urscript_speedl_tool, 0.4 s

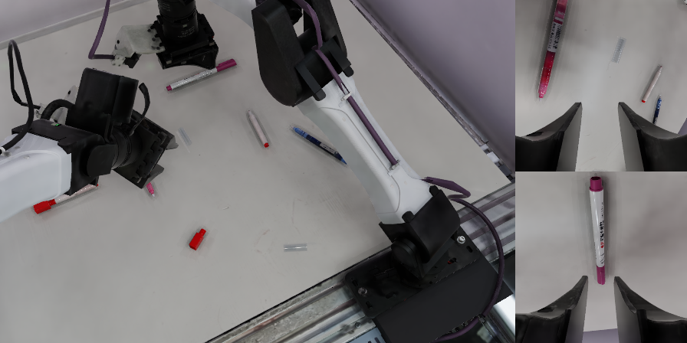R -102 666 632, -4 100 9, -43 -10 90, 28. L -155 644 408, 7 80 59, 54 -53 66, 38. Camera 718, 0 86 50, 100 0 0

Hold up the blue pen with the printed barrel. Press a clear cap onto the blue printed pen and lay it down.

speedl(in_tool([-0.049, -0.090, -0.027, 0.08, -0.03, 0.40]), a=5) # right
rq_move(159) # right
speedl(in_tool([0.000, 0.000, 0.000, 0.00, 0.00, 0.00]), a=5) # left
rq_move(141) # left
